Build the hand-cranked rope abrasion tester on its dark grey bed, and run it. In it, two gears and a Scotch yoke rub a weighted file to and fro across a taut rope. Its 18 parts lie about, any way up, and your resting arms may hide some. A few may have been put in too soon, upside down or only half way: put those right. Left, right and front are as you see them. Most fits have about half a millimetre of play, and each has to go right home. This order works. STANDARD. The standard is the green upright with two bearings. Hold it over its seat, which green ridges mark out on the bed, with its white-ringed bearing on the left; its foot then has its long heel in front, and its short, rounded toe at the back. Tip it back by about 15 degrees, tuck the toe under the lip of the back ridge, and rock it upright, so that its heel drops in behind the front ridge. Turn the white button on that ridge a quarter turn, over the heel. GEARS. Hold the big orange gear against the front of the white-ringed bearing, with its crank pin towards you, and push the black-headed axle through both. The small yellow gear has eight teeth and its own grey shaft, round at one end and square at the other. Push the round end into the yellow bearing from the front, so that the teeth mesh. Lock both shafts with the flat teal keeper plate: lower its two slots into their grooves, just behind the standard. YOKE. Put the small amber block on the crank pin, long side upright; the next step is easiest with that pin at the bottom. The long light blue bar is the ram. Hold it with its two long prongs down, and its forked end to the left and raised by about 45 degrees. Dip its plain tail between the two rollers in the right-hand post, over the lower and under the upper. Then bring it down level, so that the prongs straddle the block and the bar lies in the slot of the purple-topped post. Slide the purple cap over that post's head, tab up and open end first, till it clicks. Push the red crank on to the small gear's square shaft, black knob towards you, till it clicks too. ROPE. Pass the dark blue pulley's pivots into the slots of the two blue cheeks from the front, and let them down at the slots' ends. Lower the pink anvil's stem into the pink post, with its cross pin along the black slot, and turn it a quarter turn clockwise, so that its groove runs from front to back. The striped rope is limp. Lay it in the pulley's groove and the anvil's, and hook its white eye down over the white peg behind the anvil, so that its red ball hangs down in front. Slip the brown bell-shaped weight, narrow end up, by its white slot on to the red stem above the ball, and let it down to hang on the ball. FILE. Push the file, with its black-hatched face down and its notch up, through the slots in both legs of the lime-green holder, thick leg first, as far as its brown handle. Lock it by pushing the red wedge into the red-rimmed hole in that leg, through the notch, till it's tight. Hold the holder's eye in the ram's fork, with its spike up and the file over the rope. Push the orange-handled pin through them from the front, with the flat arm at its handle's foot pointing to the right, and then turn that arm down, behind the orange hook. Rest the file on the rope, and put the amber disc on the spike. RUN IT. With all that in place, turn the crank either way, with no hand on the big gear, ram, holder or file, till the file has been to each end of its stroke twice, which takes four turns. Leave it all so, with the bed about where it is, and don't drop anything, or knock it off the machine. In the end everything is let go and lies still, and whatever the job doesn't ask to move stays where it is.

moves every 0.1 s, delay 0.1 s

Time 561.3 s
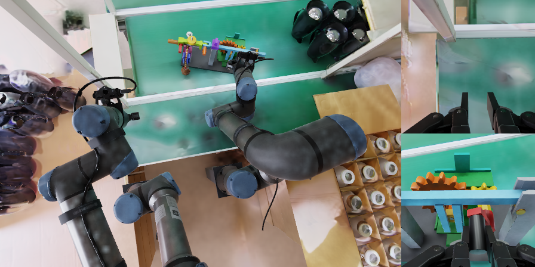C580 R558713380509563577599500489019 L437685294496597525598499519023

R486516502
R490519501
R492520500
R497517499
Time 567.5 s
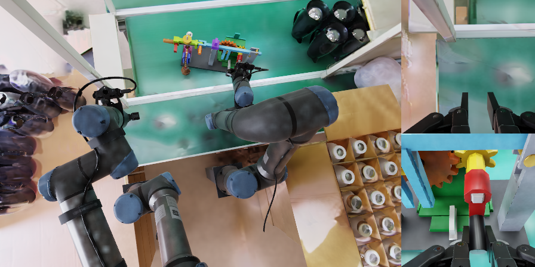C580 R564732379509563577599500488019 L437685294496597525598499519023

hold
hold
hold
R500500500500500500521
R500500500500500500521
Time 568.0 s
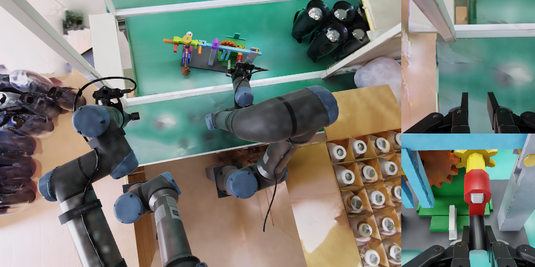C580 R564732379509563577599500488019 L437685294496597525598499519023

R500500500500500500521
R500500500500500500514
hold
hold
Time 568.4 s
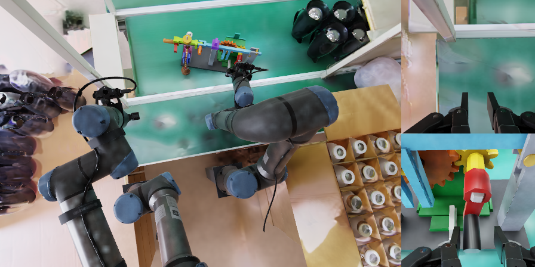C580 R564732379509563577599500488040 L437685294496597525598499519023

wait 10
R499495495
R498491489
R497480477
R497473469
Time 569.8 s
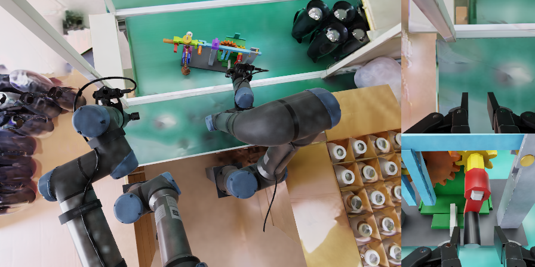C580 R564730375509563577599500489040 L437685294496597525598499519023

R500465464
R502464464
R504466467
R504469470
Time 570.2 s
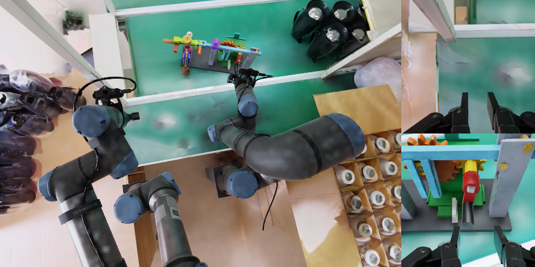C580 R564717362509563577599500489040 L437685294496597525598499519023

R504478479
R503484486
R502494494
R501497497
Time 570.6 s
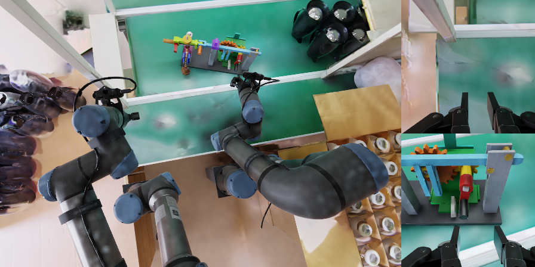C580 R565711356509563577599500489040 L437685294496597525598499519023

hold
hold
hold
hold
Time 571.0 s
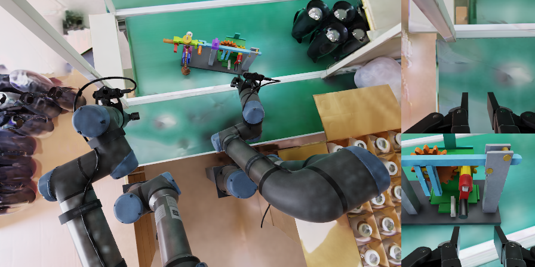C580 R565711356509563577599500488040 L437685294496597525598499519023

hold
hold
hold
hold
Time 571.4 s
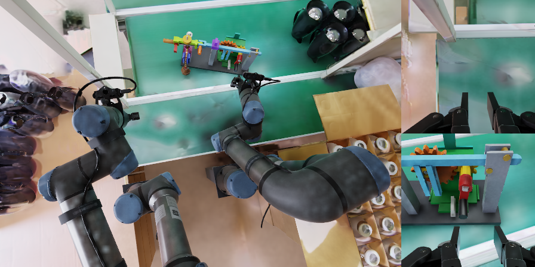C580 R565711356509563577599500488040 L437685294496597525598499519023

hold
hold
hold
hold
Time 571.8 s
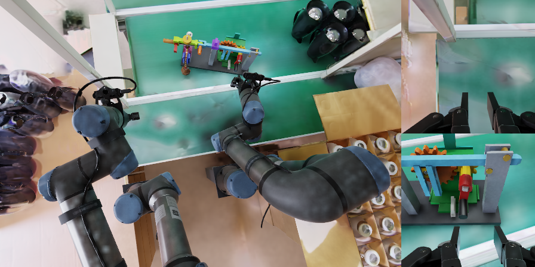C580 R565711356509563577599500488040 L437685294496597525598499519023

done
